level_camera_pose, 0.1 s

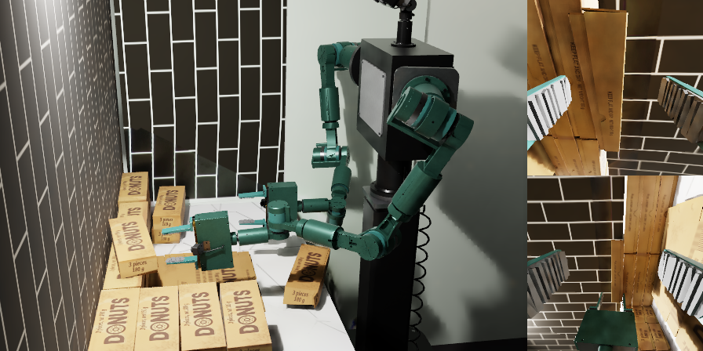R -62 758 1773, -99 0 -13, 0 100 0, 80. L -250 750 1505, -99 8 -10, -8 -100 -1, 80. Camera 954, 0 34 94, 100 0 0
R484689693401500487500600500080 L437688626401508490492400499080

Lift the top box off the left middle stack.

L437689628401506490494400499080
